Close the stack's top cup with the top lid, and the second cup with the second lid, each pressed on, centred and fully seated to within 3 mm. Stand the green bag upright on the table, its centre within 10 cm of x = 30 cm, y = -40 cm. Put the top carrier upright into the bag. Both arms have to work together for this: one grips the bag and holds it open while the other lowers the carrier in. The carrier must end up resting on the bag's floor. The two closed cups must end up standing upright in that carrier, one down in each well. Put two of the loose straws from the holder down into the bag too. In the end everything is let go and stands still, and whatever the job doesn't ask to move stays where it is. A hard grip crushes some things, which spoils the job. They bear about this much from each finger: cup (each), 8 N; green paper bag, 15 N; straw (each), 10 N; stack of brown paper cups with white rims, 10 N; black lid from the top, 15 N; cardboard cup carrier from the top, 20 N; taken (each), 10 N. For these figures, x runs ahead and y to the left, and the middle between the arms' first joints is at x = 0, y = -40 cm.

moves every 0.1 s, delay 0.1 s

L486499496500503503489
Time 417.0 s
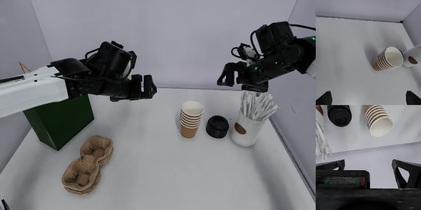C541 R560593384468577555405472484093 L487597378545561566589466471093

L471499492500506506489
L458498488500509508493
L462490489502508506500
L463483486503510505490
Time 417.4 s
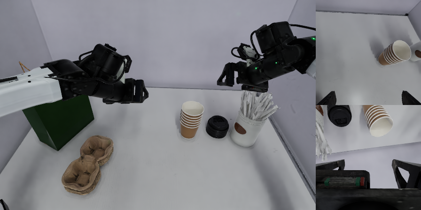C541 R560593384468577555405472484093 L480600377543565562590470469083

L465486484503512507490
L458494483501513509493
L465496487501511508500
L465496485501512508489
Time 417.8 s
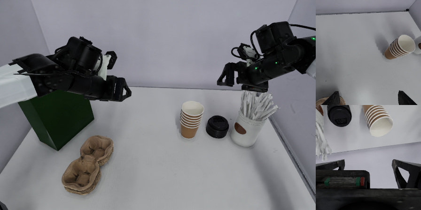C541 R560593384468577555405472484093 L468596374544567560589475463073

L466496483501513509489
L460498480500514510493
L466497484501511508500
L467496482501513508490
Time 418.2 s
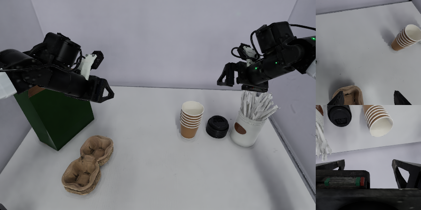C541 R560593384468577555405472484093 L456595372543570557588481456063

L467498481500514509490
L460499480500515510493
L468498484500512508500
L469495481501514507489
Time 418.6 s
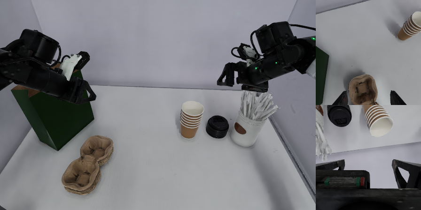C541 R560593384468577555405472484093 L445595369542574553586488450054

L469494480501515507489
L462492480501516508492
L470490483502513506500
L472488485502514506491
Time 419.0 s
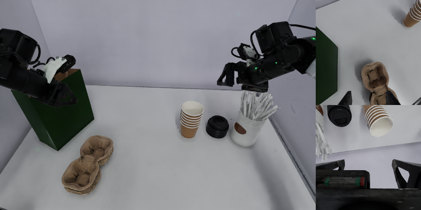C541 R560593384468577555405472484093 L432596365540578548583493444043

L471489487501513506492
L463490489500513507494
L471492492500510505500
L475498500498508504500
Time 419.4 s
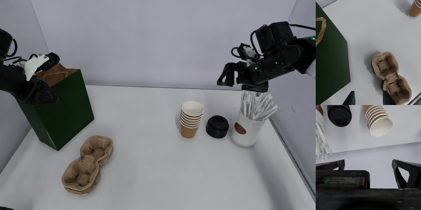C541 R560593384468577555405472484093 L420594363537580547580499440035

L477500507496505503500
L472498515496502502500
L476498513497501501500
L482498511497500500500
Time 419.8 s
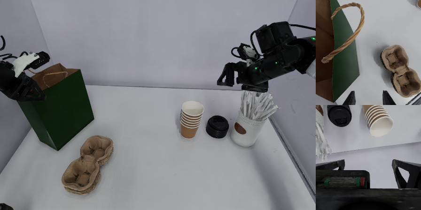C541 R560593384468577555405472484093 L411595367533584543580500439035

L488496509498500500500
L489494511499499499500
L489496511499499499500
L491497508499499499500
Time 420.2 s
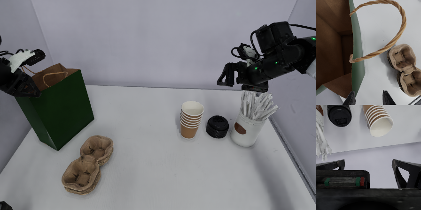C541 R560593384468577555405472484093 L405596371531585542581499442035

L493496506499499500500
L494495505
L494495505499499500500
L492497505
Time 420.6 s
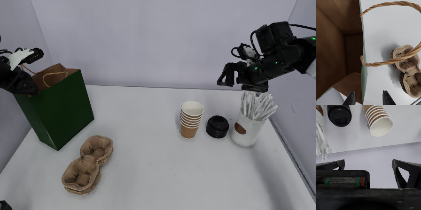C541 R560593384468577555405472484093 L403596374530586541582498443035

L492497505499498500500
L494497502
L496496500
L498496499
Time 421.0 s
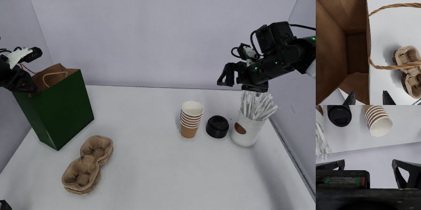C541 R560593384468577555405472484093 L401596375530586540583497445035

L498495499
L498495499
L498496499
hold
hold
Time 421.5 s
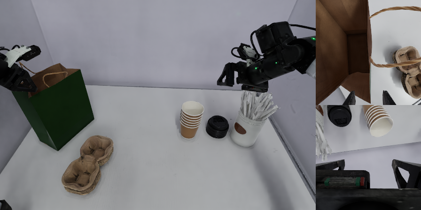C541 R560593384468577555405472484093 L401595375530586541584498445035

hold
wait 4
L504509505500502500500
L507517508
L509523510
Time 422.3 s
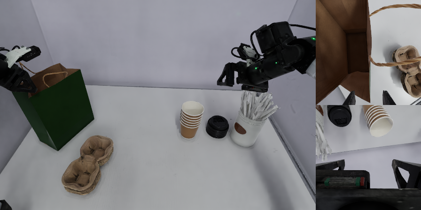C541 R560593384468577555405472484093 L401595375530586541584497445035

L508524510
L509519511
L509514511
L508513510
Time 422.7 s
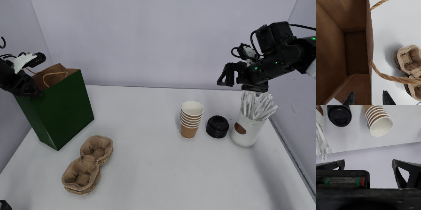C541 R560593384468577555405472484093 L402602377530587539583496444035

L508512508
L508511508
L508511507
L508512507
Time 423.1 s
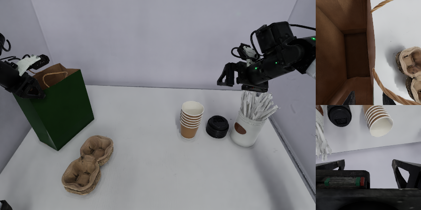C541 R560593384468577555405472484093 L403604379530587540583497444035

L507511505
L506509504500500500500
L506507503
L506506502
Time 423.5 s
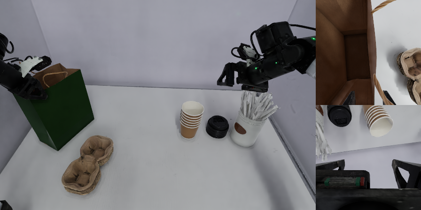C541 R560593384468577555405472484093 L403606380530587540583498444035

L506506502
L506507501
L505506501
L502504501500500500471
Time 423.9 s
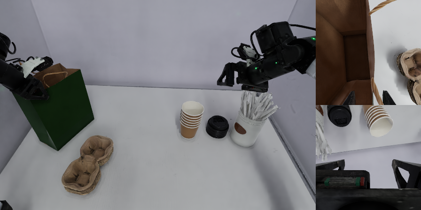C541 R560593384468577555405472484093 L404607380530587540582498443035

L500500501500499500471
L499499501501500500482
hold
hold
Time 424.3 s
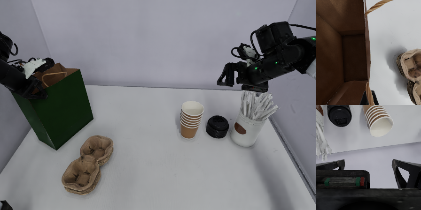C541 R560593384468577555405472484093 L405608381530587540582497444002

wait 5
L500481500502500500500
L500463500503500499500
L500445500505500499500
L500436499506500499500
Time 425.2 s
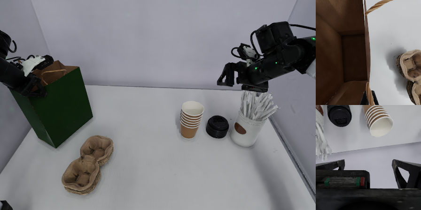C541 R560593384468577555405472484093 L405603381530586542583499443002

L502440493503500499500
L504446490500501498500
L504467489497501497500
L503486488495501497500
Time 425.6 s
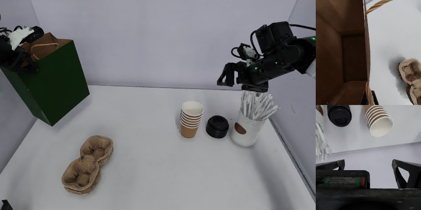C541 R560593384468577555405472484093 L404582384528581551582507444002

L504502486493501497500
L503503489495501497500
L502500494497501498500
L502499496
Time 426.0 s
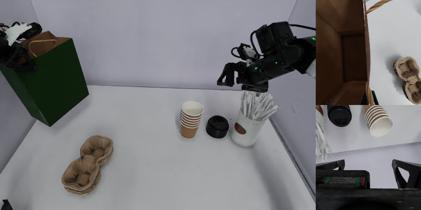C541 R560593384468577555405472484093 L405581382529583548582504444002

L502498497
L501497499
L500497499
L500498500
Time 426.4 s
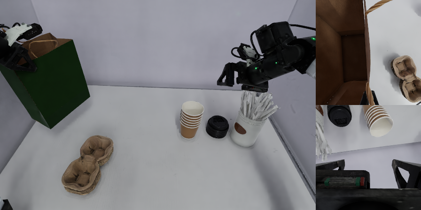C541 R560593384468577555405472484093 L405581381530583546582502443002

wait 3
L515500496500503500500
L529500492500507500500
L542500488500510500500
L550499485500511500500
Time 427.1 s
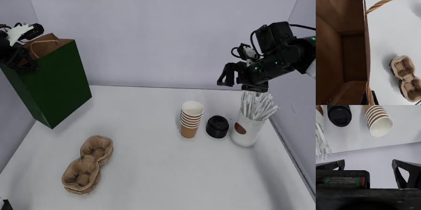C541 R560593384468577555405472484093 L409581380532584544580501440002

L549495484501510501500
L546494485501508501500
L543495486501508502500
L542497486501507502500
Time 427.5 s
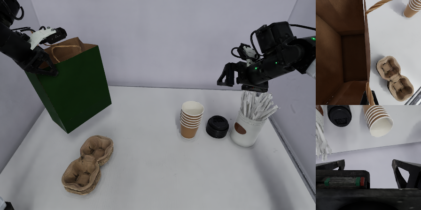C541 R560593384468577555405472484093 L425581376540584537570499428002

L541496485501507502500
L541496483501507502500
L540496483501507502500
L539496482501507502500
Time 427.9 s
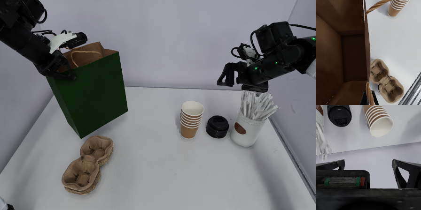C541 R560593384468577555405472484093 L440582371544585531560498420002

L538496480501507502500
L538499479500507502500
L537502478500507503500
L536503476499506503500
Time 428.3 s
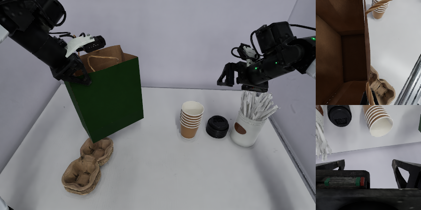C541 R560593384468577555405472484093 L453580363547584525549498413002

L535503475499506503500
L535503475500506502500
L533504474500506502500
L533504473500506502500
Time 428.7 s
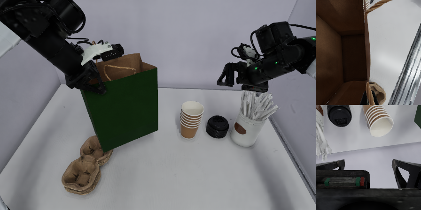C541 R560593384468577555405472484093 L465581354549585518539497408002

L532505473500506502500
L533505472500506502500
L533506473500506502500
L534507473501506502500
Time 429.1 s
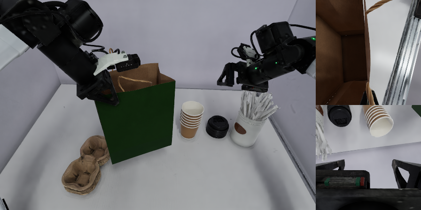C541 R560593384468577555405472484093 L475581343551586510528495404002

L533514476501506502500
L531521479502505501500
L525523485502503501500
L517531492
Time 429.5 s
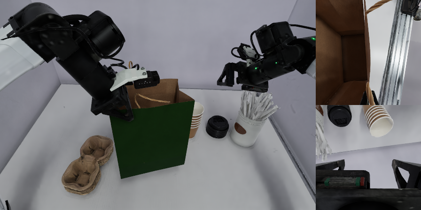C541 R560593384468577555405472484093 L485587333549587502517493402002

L511527499505498497500
L506522502506497496500
L506517504506497495500
L508512506507497494500
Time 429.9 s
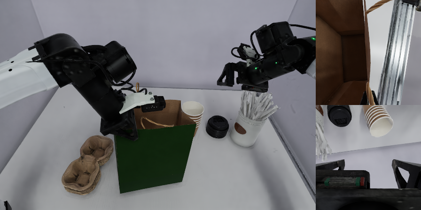C541 R560593384468577555405472484093 L486599331546589499516491402002

L507513504506498495500
L505512504505498496500
L505506504505498496500
L505504503505498497500
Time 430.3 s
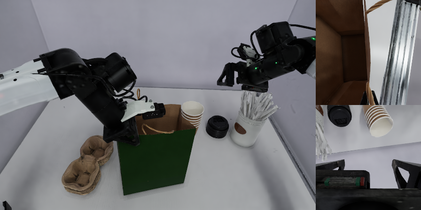C541 R560593384468577555405472484093 L487605331547588500516492402002

L503503502505498497500
L502504501504498498500
L501506501504498498500
L501506501504498499500
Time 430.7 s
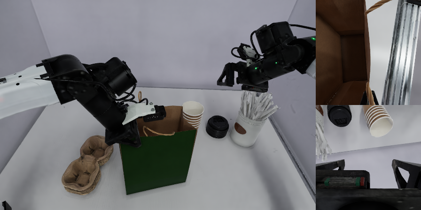C541 R560593384468577555405472484093 L488607332549587501516493401002

L500507501504498499500
L500505500503498500500
L500504500503497500500
L500504500502497501500
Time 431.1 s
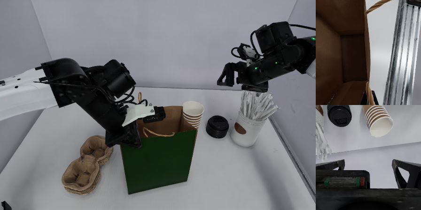C541 R560593384468577555405472484093 L488608332550586503516494401002

L499504500502498501500
L499504500502498501500
L499504500502498501500
L499504500502498501500
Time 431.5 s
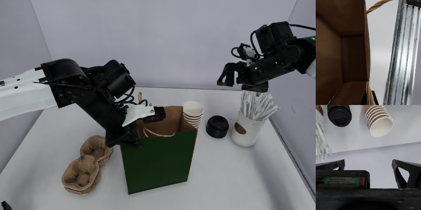C541 R560593384468577555405472484093 L488608332551586503516494401002

L499504501502498502500
L499503502
L499503502
L499503502
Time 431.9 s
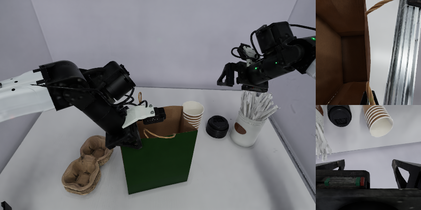C541 R560593384468577555405472484093 L489608331551586504516495401002

L498503502
L498503501
L499503501
L499503501
L499503501
L499503501
L499503501
L499503501
L499503501
L499503501
L499502501
L499502501500500501530
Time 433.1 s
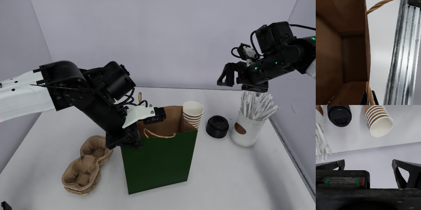C541 R560593384468577555405472484093 L489608331551586505517496402002

L499502501500500501530
L500500499499500500521
L501493496498501497500
L501491495499502496500
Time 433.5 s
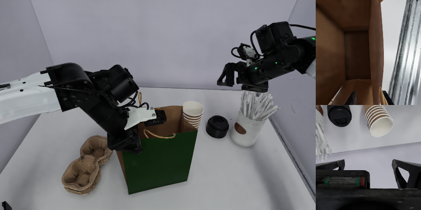C541 R560593384468577555405472484093 L488611333546588507519498402031

L501491495499502496500
R496498492503496496500 L494478494499501496500
R492496484506491493500 L486465494499501496500
R491495481507489491500 L483460495499501496500
R489488476511487490491 L474460494501496497500
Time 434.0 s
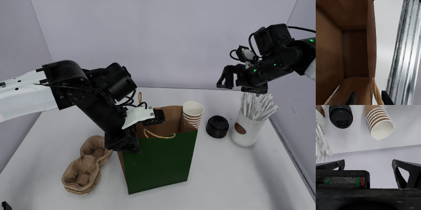C541 R559595383468578554405475481093 L486607332547588505518496402031

R490481475514486490491 L464469493501491499500
R492482478514487490494 L462479492501489501500
R491481478515486489495 L457486494501484503500
R490482478516485488495 L453497497501479505500
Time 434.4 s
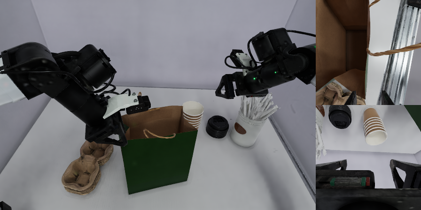C541 R555593375468577555407485467084 L478596329550586509523497403031

R492486482514488490500 L462505500500481506500
R491485480515486490495 L463510504500478507506
R490483479516485489495 L464512509499475507506
R487483474518482487492 L464520514497472508511
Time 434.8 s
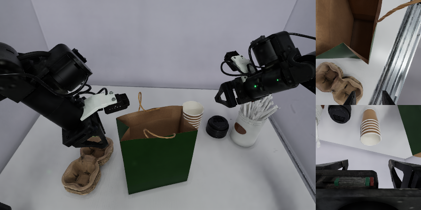C541 R552592368467575558412498453078 L467596326545588516539497408035

R485482471519481487495 L464523518496470508508
R487482471520481487493 L469527522495470508515
R488481473520481487495 L474530524494471508510
R488482474520481487492 L477532525493471509516
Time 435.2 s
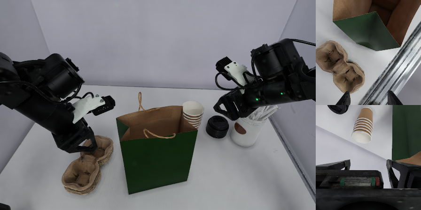C541 R547589358464571560425515436069 L457602329534592521561496421050

R487483475520482488495 L479533526493472508511
R488484474520482488493 L480535527493472509517
R488484474520482489495 L480536528493472509511
R488482474520482489492 L481534529493472508516
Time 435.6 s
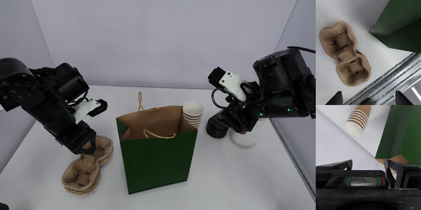C541 R542587348459567562443534425061 L450612334520596519580495440070

R488482474521482490495 L482533529494473507510
R488483476520483491492 L483537528494474507515
R488485477519484492495 L484541527495476507510
R492485485516488494500 L488535522497482506507
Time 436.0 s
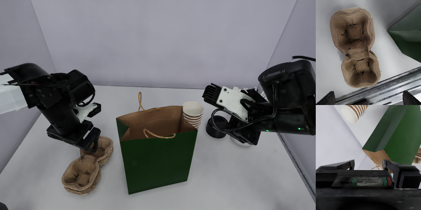C541 R537584338452562562464551422052 L445622341510599514592496462088

R491486485516489495495 L492538520500488504500
R491486484516489496495 L497540519502493503500
R491487483515489496500 L498539518503495502500
R485486478516488497495 L499528516503496502500
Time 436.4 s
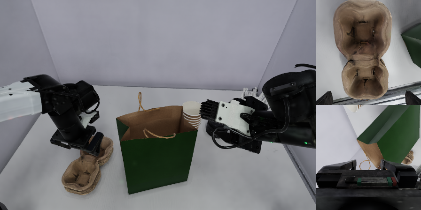C541 R533583332447558562479562424047 L443633344505599510596498472091

R480486475517487497495 L500515515504497501500
R481489478514490498500 L499505512504498501500
R477492480512493499500 L497503510503498502500
R474494485509497500500 L496504507502498502500
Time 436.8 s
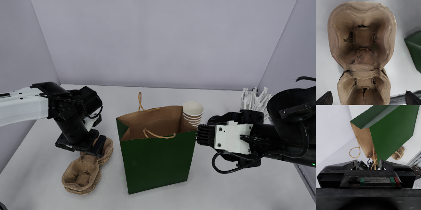C541 R528581323440553560494571430042 L444638346505599511596498473091

R470497484508498500500 L495504507502498503500
R476497490506500500500 L496504506501498502500
R480493494504502503500 L496504503
R484488496503503505500 L498503501
